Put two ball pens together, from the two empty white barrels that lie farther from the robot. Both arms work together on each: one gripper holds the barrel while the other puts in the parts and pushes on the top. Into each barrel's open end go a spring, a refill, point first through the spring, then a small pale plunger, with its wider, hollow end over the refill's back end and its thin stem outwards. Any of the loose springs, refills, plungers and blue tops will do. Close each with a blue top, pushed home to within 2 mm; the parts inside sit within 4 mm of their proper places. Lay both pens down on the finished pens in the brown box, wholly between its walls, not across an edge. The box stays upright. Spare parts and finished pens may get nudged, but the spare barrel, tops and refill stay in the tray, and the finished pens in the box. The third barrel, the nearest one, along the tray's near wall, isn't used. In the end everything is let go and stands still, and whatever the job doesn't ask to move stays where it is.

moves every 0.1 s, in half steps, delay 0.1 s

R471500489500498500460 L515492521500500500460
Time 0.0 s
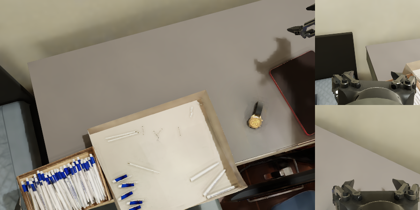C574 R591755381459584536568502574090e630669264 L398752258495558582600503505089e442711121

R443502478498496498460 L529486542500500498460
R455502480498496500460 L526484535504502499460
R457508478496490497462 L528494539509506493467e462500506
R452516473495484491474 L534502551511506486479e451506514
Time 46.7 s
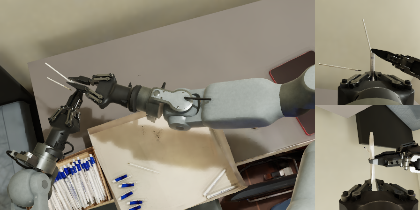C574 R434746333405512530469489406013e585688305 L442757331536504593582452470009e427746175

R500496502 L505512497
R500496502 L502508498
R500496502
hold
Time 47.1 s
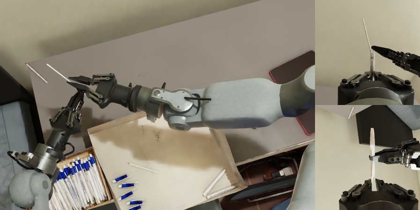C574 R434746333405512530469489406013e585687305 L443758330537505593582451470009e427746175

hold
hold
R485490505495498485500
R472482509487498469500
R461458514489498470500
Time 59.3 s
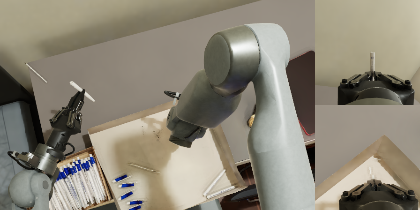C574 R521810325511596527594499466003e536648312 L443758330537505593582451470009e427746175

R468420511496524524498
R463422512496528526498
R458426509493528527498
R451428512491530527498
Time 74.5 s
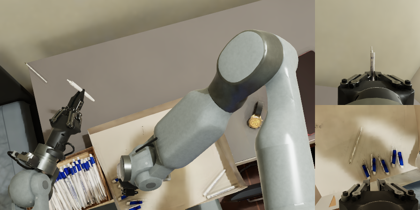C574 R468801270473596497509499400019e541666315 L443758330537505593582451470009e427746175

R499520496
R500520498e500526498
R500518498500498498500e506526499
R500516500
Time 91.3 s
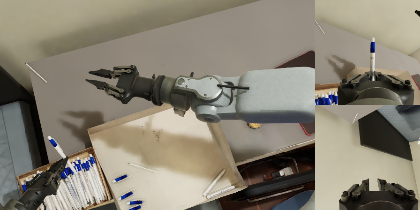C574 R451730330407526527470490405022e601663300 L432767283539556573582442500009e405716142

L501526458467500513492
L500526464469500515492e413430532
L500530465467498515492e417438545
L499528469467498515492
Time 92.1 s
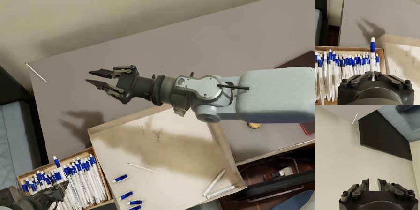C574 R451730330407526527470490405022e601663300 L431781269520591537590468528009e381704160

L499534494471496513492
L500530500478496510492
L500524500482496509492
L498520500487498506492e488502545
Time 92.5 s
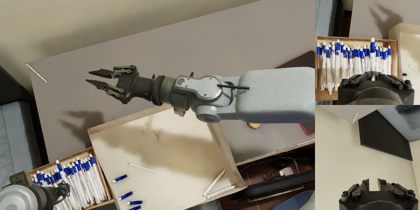C574 R451730330407526527470490405022e601663300 L430788267511597520592482536009e380710172

L499516504493498503492e477482537
L492514501495498503492
L498512500494500501492
L498512502496498501492
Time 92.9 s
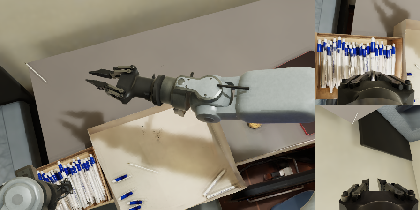C574 R451730330407526527470490405022e601663300 L431791267510598515592485537009e378710178

L500512502496498501492e483482528
L498512500e478474531
L491506503
L496504499
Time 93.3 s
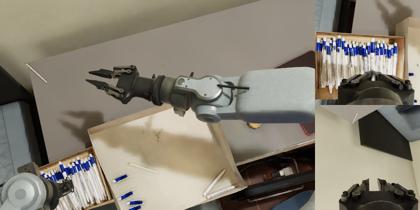C574 R451730330407526527470490405022e601663300 L431793267510599513591486538009e376708181

hold
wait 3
L498514502500500502492
L498524500
L504526499
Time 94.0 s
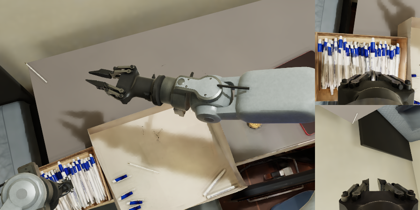C574 R451730330407526527470490405022e601663300 L430795267508599514592487538009e376708182

L503524496e489484518
L502514498e482476521
L494510499
L500510502
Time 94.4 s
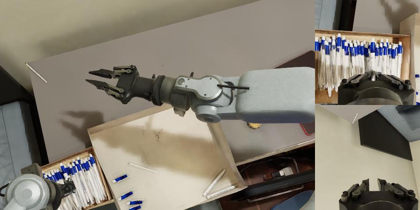C574 R451730330407526527470490405022e601663300 L430798267509599513592487538009e375707184

L500512500
L502512500e493490515
L504514499e491486517
L498510500
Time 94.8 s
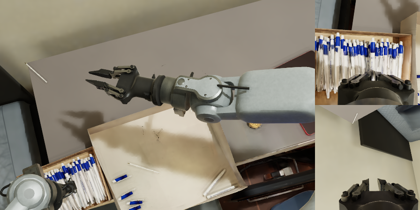C574 R451730330407526527470490405022e601663300 L431801267509599513591487538009e374706185

L498504500
hold
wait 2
R521498481500498498500 L500500502500498500514
R543494465501496496500 L500500500500498500511
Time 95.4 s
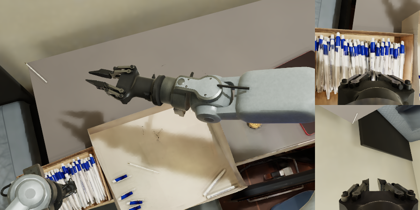C574 R452730328407526526471491405022e603663298 L430801267509599513591487539010e374705186

R556502459504492489500 L500488500500500500508
R557512461507486481500 L498478500e488480508
R548510472505488483500 L500476502e486476510
R547510474507490485500 L501462506502500500496
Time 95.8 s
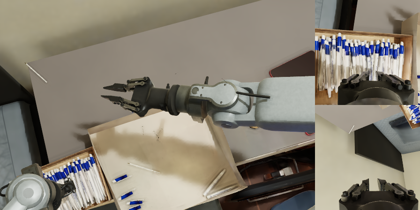C574 R462732319409537519478497402022e612660291 L430798267508599513591487539018e372702186

R551516464507486481500 L501450508
R546516469505488483500 L500450514
R539512474506488487500 L495454532503496505500
R542518469507486485500 L488452547505492507500
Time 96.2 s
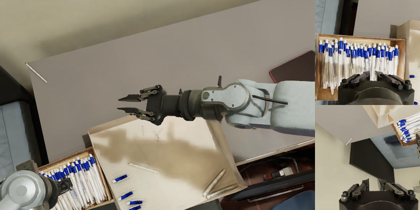C574 R471737312413547511489504401022e618658284 L428790269506599513591489540015e371699189

R546520467505488483500 L490446557509492506500e494490535
R544518469505488483500 L483460562509492508500e495490542
R542518469507486483500 L481474566507492507500
R542518469507486483500 L480482568505492507500
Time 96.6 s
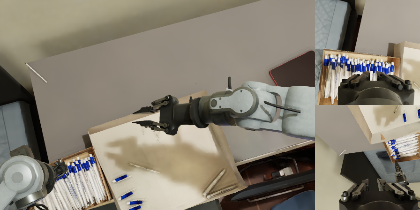C574 R481742304419559505501509400022e623658278 L425781281500598519589491545015e371699195

R525510482504492490500 L487488542503494505500
R525510482504492490500 L488492545506494503500
R537520472505488485500 L482498558505492505500e501494543
R540522466505486483500 L478496571507490507500e503492555
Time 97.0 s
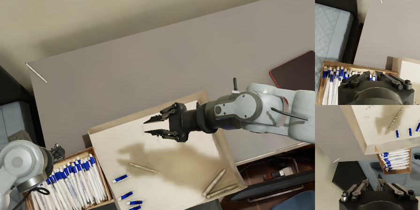C574 R488746299426567500510512401022e625659274 L421780292495597522587493549015e372701202

R523512482504492490500 L484496544503494505500
R521512481504492490500 L487502540503494505500
R535522472507488485500 L480504557505492507500
R541526464507486483500 L478504569505492507500e511500553
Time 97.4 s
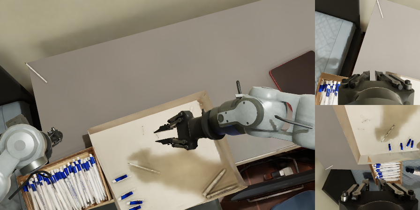C574 R494750294433574497520514403022e627659271 L418779303490596525585495553015e373700210

R524514478502492490500 L485504542503494505500e502486537
R522514479502492490500 L484506544503494505500
R535524474505488485500 L482510556503492507500
R539528464505486483500 L478510569505490507500
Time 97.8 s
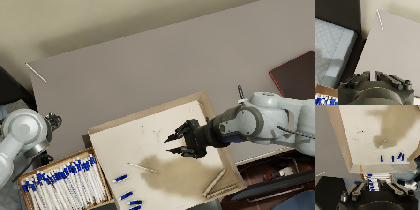C574 R501755289442581495529515405022e628660269 L414780314485595527582497557015e375701218

R522516477504492490500 L485508542503494505500
R522518477504492490500 L485512540503494505500
R535528472505488485500 L480516555505492505500e517498542
R539530464505484483500 L480518568507490505500e522500548
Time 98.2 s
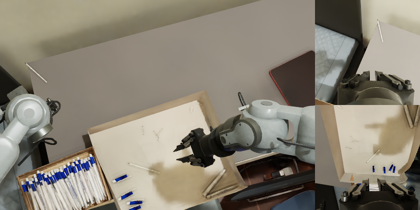C574 R508760283450587494538515409022e628660269 L410783324480593529579498561015e379702225

R522518477502490488500 L481510541503494505500
R520520477502492488500 L487516538501494504500
R531530471505488485500 L482520556505492507500
R539536460505484483500 L482524566507490507500
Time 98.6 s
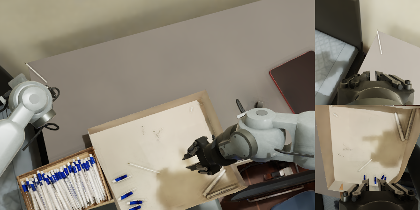C574 R514764279460591494546514412022e627659271 L406786335474591531576500565015e383703232

R525522472502490488500 L483516538503494505500
R521524473500490488500e475472536 L484522536503494505500
R531536473503486484500e458458554 L481530550505492507500
R538540468505482481500 L484538558505490507500
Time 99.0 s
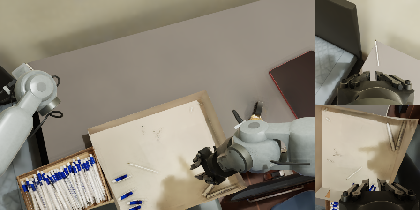C574 R519771274470595493554511417022e623656277 L403790345468589533573500568015e388705239

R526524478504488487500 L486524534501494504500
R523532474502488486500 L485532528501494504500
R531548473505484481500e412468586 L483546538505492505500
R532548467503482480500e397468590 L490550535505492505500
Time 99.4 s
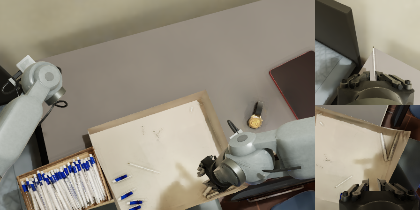C574 R524778270480598495562509422022e613651288 L400797354464586535570501572015e395707246

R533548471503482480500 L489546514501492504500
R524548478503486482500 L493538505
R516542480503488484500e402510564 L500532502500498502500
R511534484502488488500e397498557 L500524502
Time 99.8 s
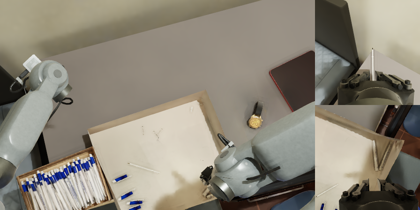C574 R529786266493600497569503428022e596650301 L398804356460585534567502574015e401710250

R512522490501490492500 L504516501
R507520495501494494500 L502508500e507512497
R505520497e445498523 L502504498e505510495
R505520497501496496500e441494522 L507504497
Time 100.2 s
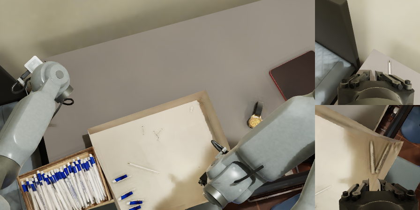C574 R530790265497600498572501431022e584651308 L398806356460585534567502574015e403711250

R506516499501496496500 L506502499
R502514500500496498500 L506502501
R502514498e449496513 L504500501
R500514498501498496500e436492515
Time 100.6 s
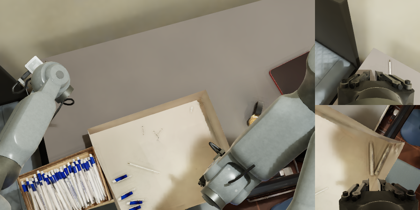C574 R531793264498600498573500432022e576650311 L398806356460585534567502574015e403712250

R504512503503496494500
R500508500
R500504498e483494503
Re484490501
